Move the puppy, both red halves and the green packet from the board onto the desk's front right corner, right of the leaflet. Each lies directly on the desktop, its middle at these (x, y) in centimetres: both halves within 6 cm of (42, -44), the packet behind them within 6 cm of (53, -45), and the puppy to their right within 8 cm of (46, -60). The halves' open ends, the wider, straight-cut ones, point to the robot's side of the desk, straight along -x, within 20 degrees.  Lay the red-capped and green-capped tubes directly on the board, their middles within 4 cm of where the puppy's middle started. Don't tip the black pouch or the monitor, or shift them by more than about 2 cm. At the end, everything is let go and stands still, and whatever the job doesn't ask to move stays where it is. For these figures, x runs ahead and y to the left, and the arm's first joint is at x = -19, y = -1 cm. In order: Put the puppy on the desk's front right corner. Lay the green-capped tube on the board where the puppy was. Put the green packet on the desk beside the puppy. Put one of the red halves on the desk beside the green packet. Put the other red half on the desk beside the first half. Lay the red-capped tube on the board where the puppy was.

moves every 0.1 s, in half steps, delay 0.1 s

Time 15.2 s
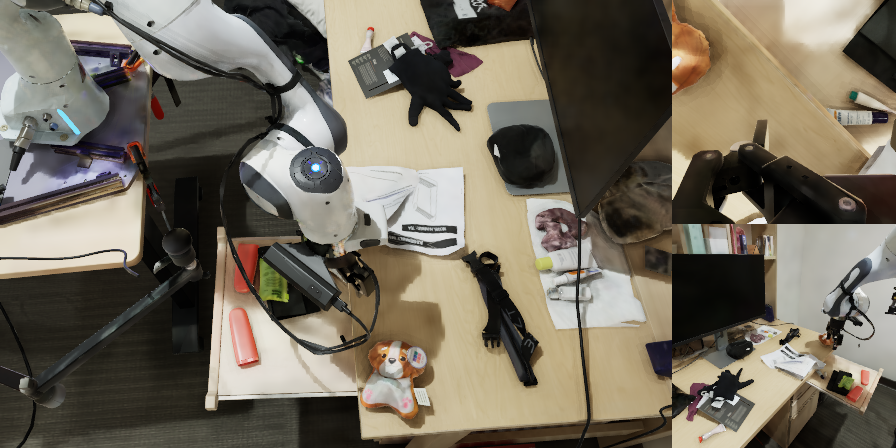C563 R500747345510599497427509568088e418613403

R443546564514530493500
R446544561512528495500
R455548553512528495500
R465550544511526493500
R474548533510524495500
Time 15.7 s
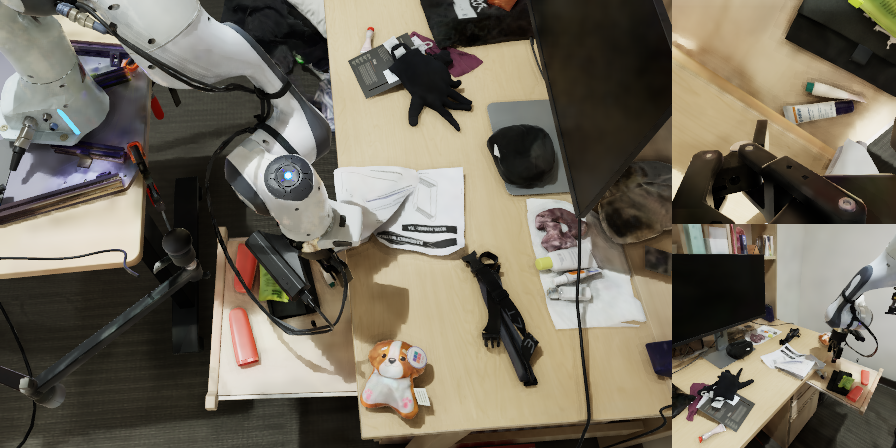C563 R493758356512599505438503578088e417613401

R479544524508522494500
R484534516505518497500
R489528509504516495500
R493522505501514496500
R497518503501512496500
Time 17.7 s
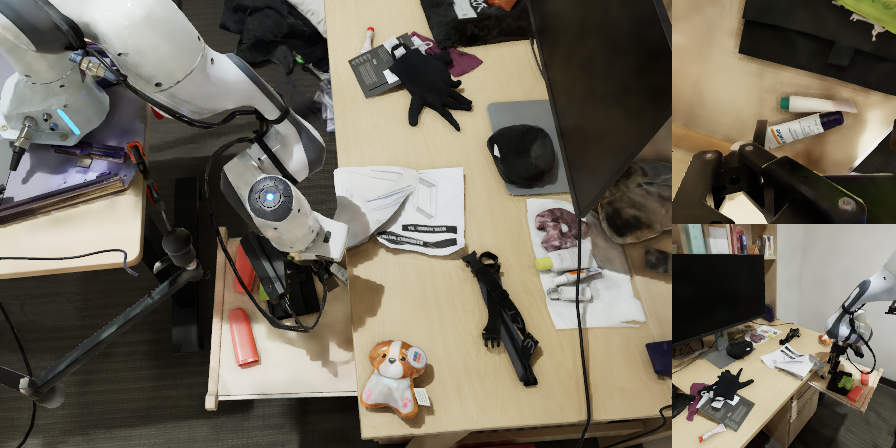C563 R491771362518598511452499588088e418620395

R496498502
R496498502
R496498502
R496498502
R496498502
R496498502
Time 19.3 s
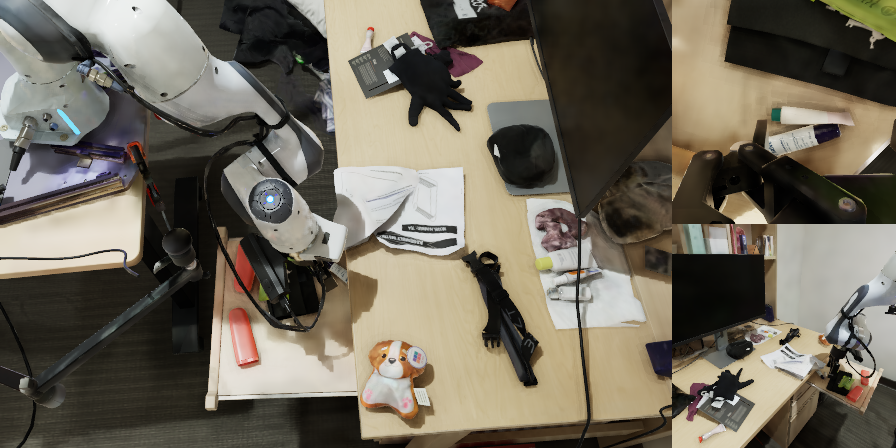C563 R490777363517598511451499587088e419623394

R525550492
R523534491
R521522491
R519514493
R516514493
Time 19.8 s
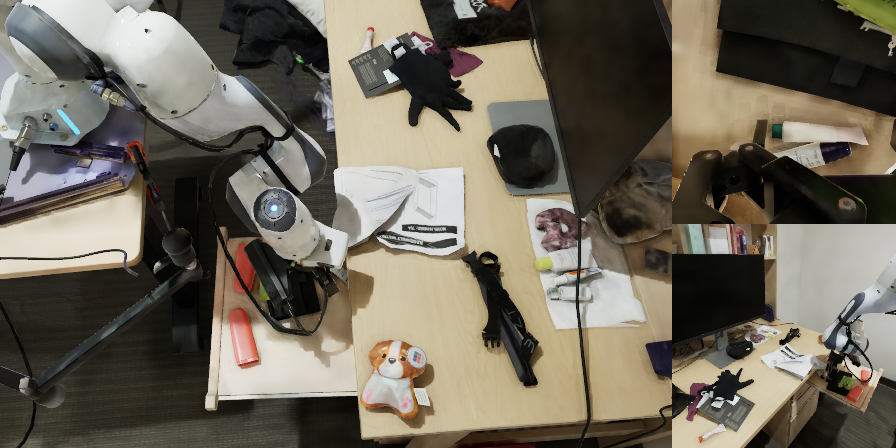C563 R491783363518598511452499588088e421629392

R512514495
R505512497
R500508497
R498504496499500502460
R495500496499500502460
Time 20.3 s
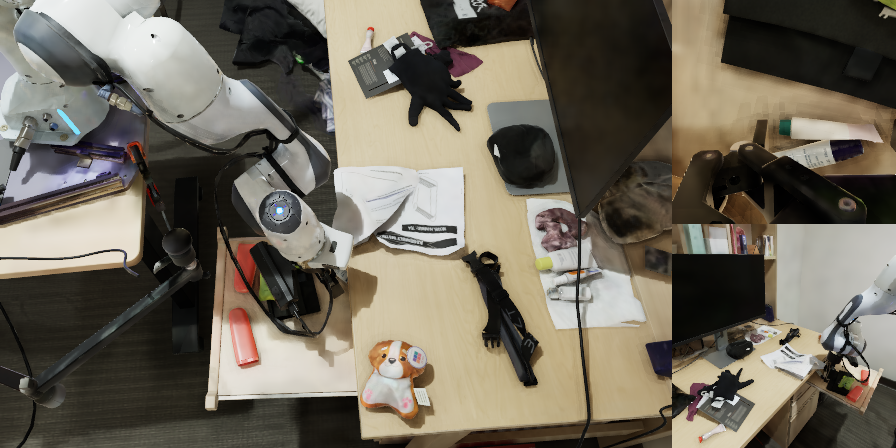C563 R493784363518598511451499587087e422631392

R497496497500500500460
R497496500500500500460
R496496502500500500460
R496496502500500500460
R497496503500500500460
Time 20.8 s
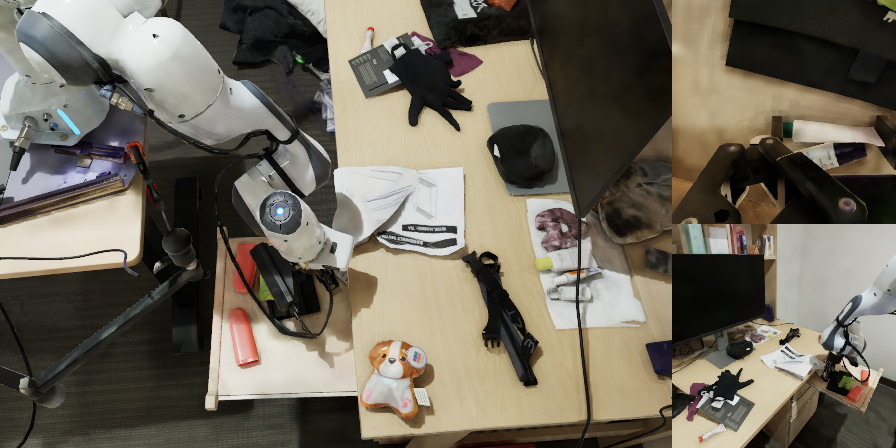C563 R493785362518598510451500587068e422631392

R497496503
R497496503
R497496503
R497496503
R495482503
R493466502
R490452502
R487442502
R486452504
R485466506
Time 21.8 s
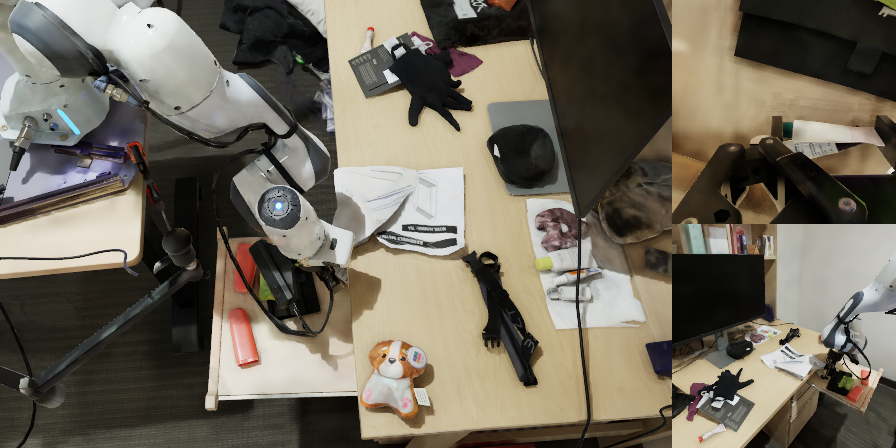C563 R493780362519598509451501587068e421628393

R486480507
R486490507
R490494505
R495494503
R500496500
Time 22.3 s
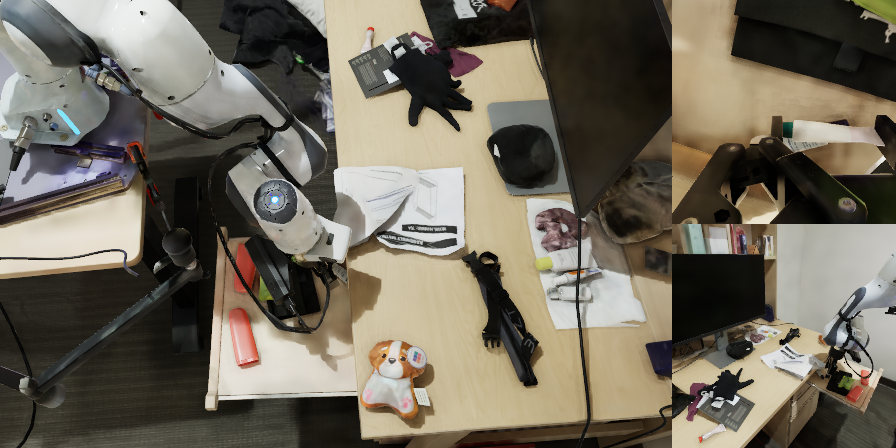C563 R492777363518598510451500587068e420625394

hold
hold
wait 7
R504482485501502498490
R503464471501504498490
R505464441501508498490
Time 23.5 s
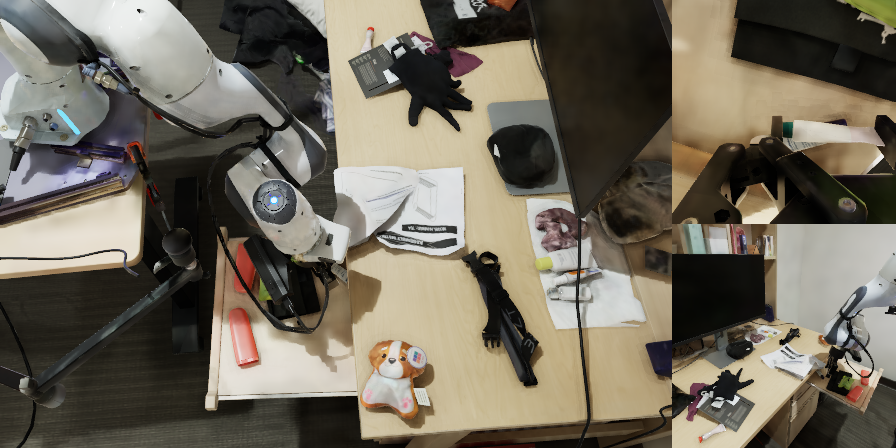C563 R491776362518598510452500588068e420624394

R503470419500510500490
R503482413500510500490
R503496406499510502490
R506506403499510502490
R510514404499510502490
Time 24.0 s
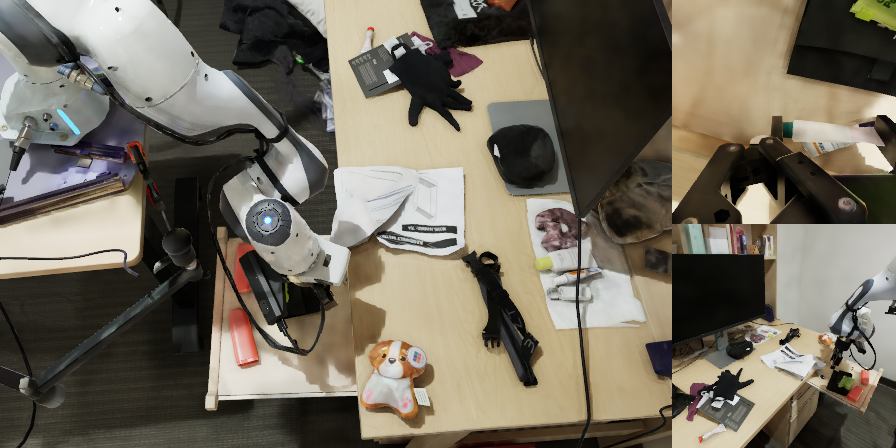C563 R491770349519598510457499590068e417623391

R511522400499510502490
R513528395499510502490
R513528398499510502490
R513534395499510502490
R514540399499510502490
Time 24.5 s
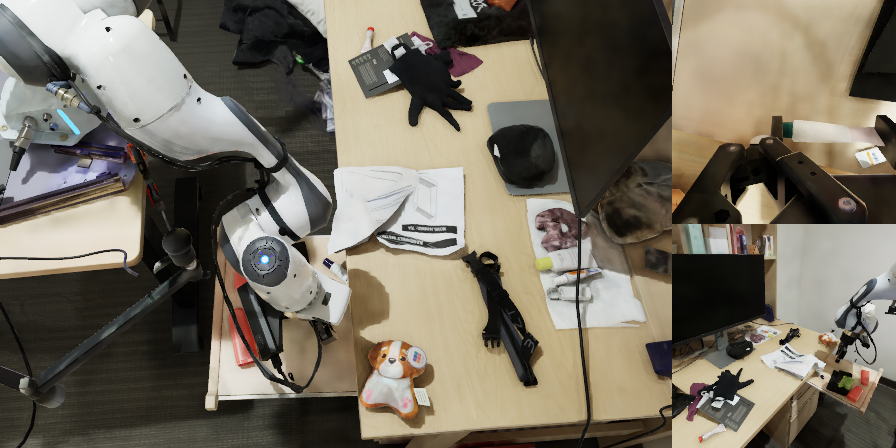C563 R492769332520598510462499593068e416629387

R512542408497510503490
R511554431497510503490
R510562451496508502490
R510564467496506502490
R508560475497506503490
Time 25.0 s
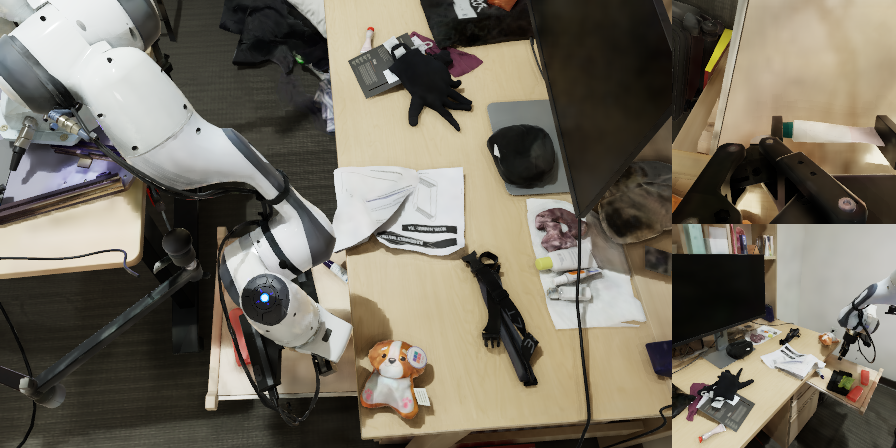C563 R493773321521597509468498595068e416638383

R507550477495504503490
R505544478495504503490
R504540480495502503490
R503538481495502503490
R501540483495500503490
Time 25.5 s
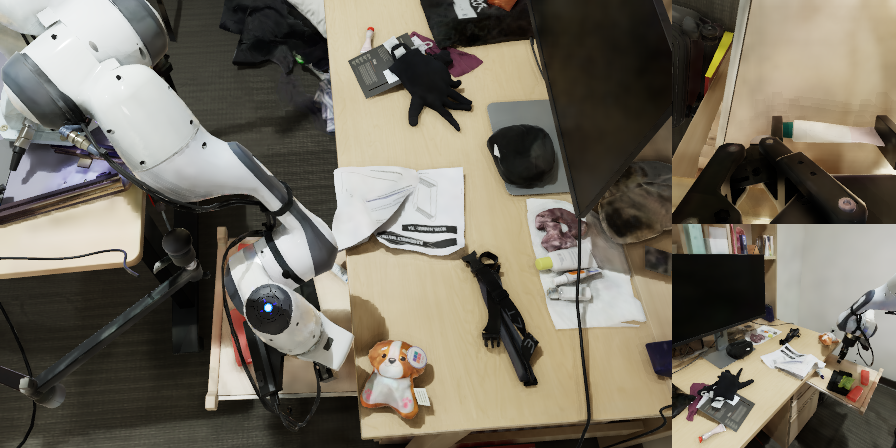C563 R494779320521597509470498595068e417644382

R500536484495500503490
R500532484495500503490
R499526486495500503490
R499522486495500503490
R499520486495500503490
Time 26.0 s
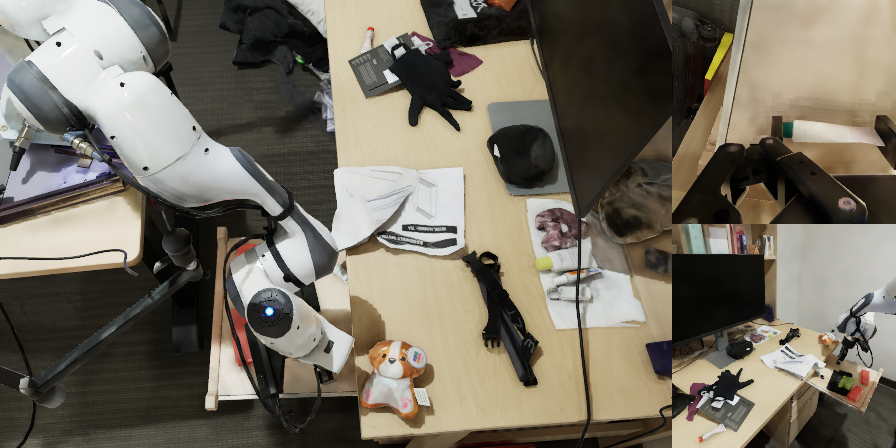C563 R494781319521597509471497596068e417646381

R499520486495500503490
R499518489495500503490
R501514493
R503508497
R503502497497500500514
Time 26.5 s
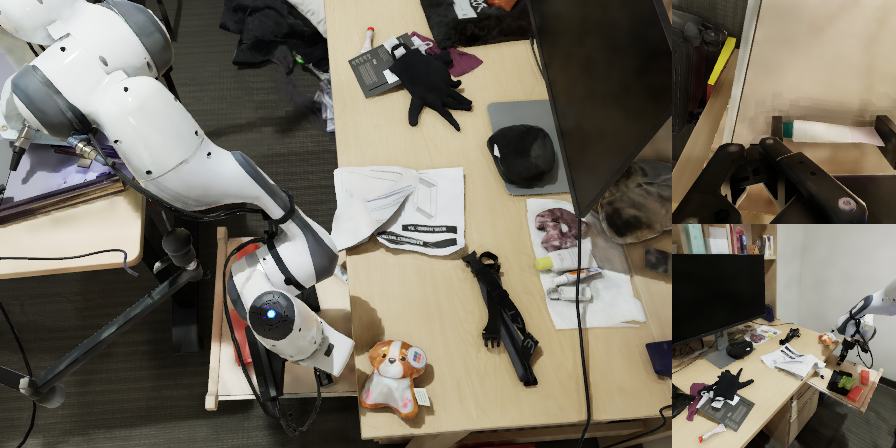C563 R493784318520598508471498596068e417648381

R503498497497500500513
R500496497498500499513
R498498499500500500507
hold
R496498502
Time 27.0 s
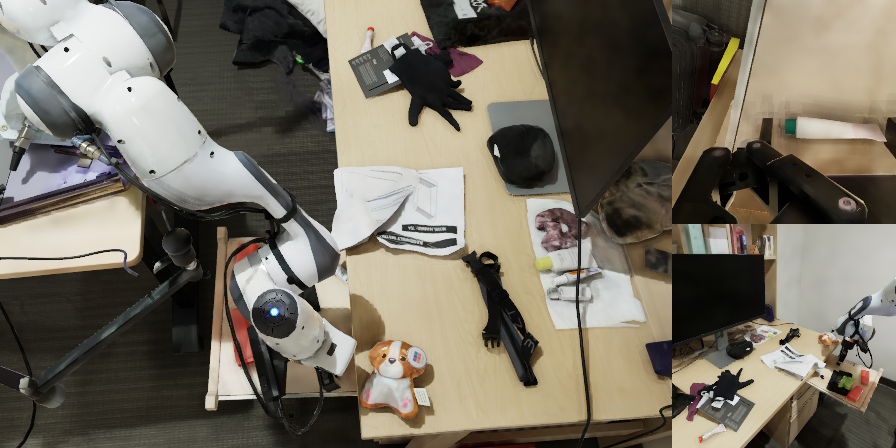C563 R494784317520598506471500596081e418648382

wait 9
R495478506
R492456509500502500500
R488450521501516498500
R483448533501532498500
R477454546500544497500
R475460557500550497500
R473464563500552497500
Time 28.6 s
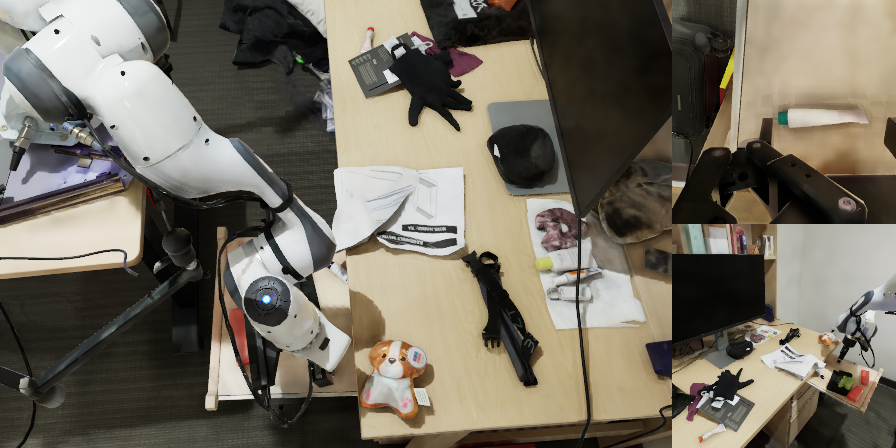C563 R493778319522598504485500599081e418641383

R470464564498554499500
R468462559498554499495
R467460558497554497495
R468460557497554497494
R466460555496554499500
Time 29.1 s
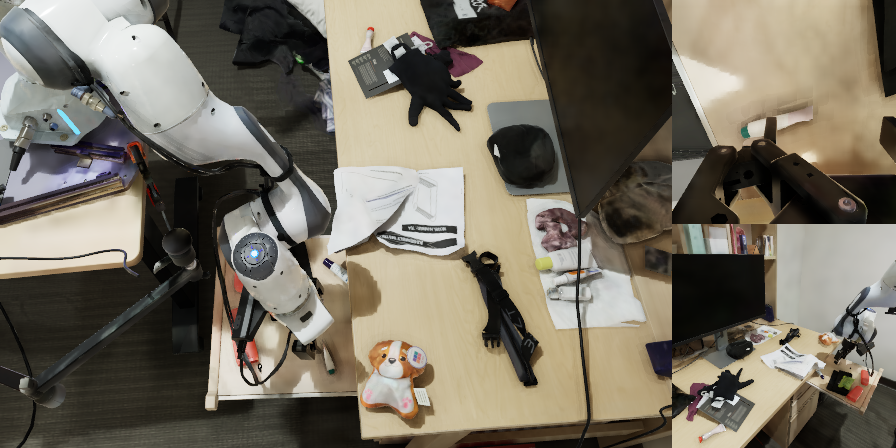C563 R490775329524597496517499599076e420631390

R466460555497554500500
R468460554497554497500
R470460554497554497500
R469462552497554497500
R466464550497554497500
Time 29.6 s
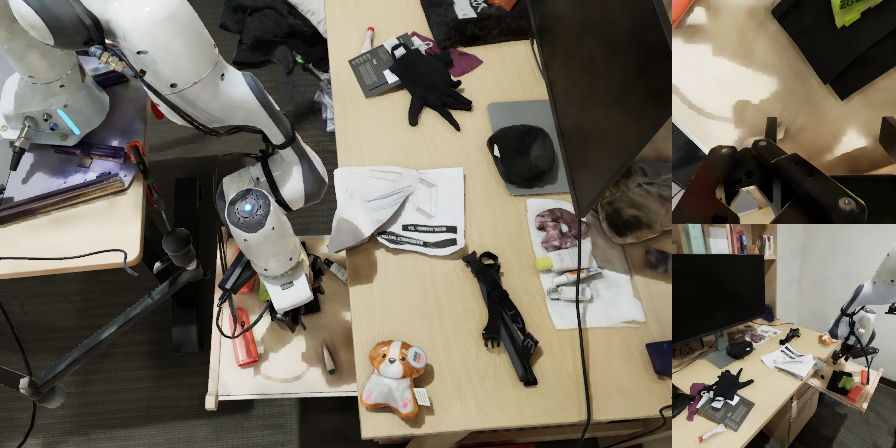C563 R486770338522597488548500587075e423623399

R467466548497554497500
R467468548497554497495
R466472547497554497495
R467474545495554496500
R465476544495554496500
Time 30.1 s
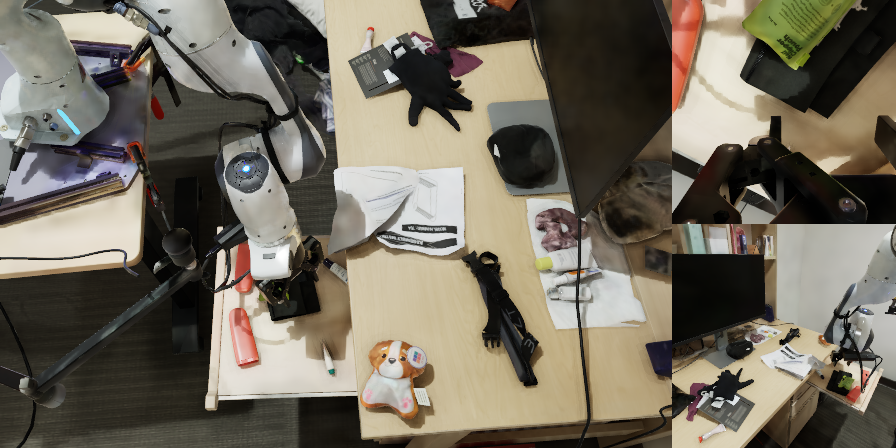C563 R481767346518597481575500567070e427619411

R464478543495554496500
R462480541494554498500
R462484539494554498500
R464486540494552498500
R474490531497538497500
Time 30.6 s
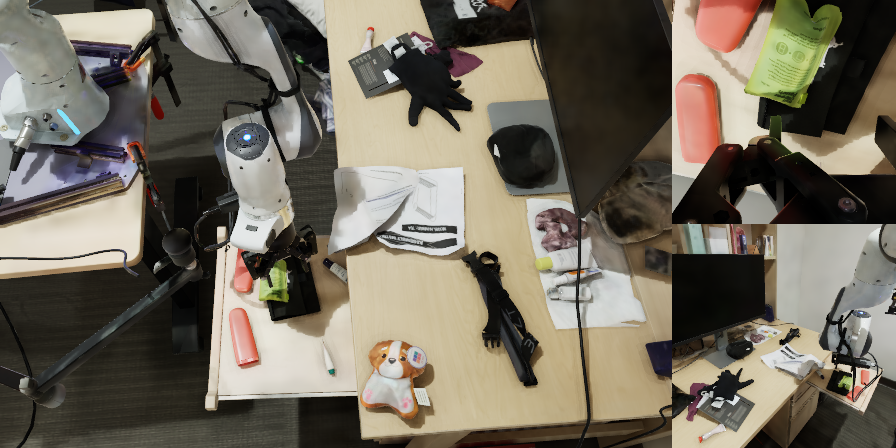C563 R474766353511596474593500538070e431617425

R477496525498534499500
R479500519498530499500
R479502516498530499500
R484504516498524499500
R487506515497522500495
